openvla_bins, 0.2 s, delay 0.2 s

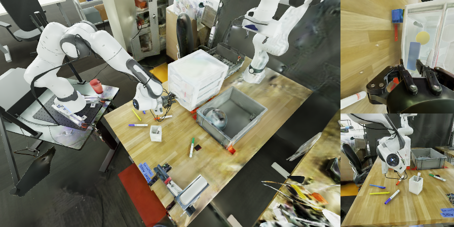R 39 -106 1114, 70 -16 69, 37 -74 -56, 34. Camera 924, 0 -59 -81

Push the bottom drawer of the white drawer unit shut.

126 129 127 128 128 128 103
